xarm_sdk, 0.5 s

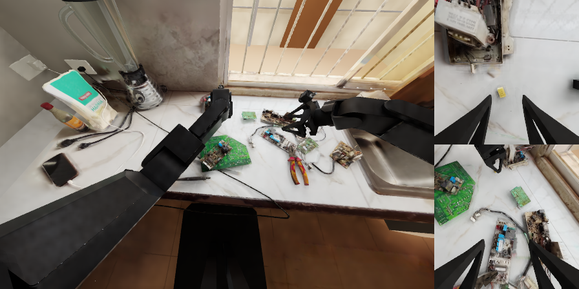R 533 -249 127, 42 55 -73, 86 -50 12, 68. L 646 10 34, 33 -2 -94, -1 -100 2, 46. Base. Camera 218 24 492, 50 0 -87, 1 -100 0
right.set_servo_cartesian([532.7, -248.8, 127.5, 170.3, -42.6, 66.6])
right.set_gripper_position(575)
left.set_servo_cartesian([645.8, 9.5, 34.2, 178.8, -19.4, -0.4])
left.set_gripper_position(392)
base.move(0.0, 0.0, 0.0)

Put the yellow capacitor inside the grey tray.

right.set_servo_cartesian([530.4, -243.1, 132.6, 170.5, -43.4, 67.0])
right.set_gripper_position(581)
left.set_servo_cartesian([648.6, 15.0, 35.0, 179.4, -19.6, -0.4])
left.set_gripper_position(388)
